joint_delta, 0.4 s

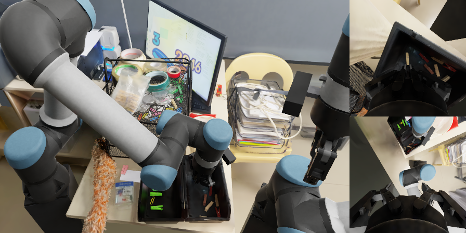R joints -160 -141 105 -49 -90 19, -128 -327 409, 0 -8 -100, 91 -41 3, 85. L joints -215 -70 111 -122 -82 -50, 53 -124 50, 17 12 -98, -79 -58 -21, 7. Camera -448 -87 794, 73 6 -68, 10 -99 2

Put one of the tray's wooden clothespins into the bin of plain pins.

L499505502497503495493
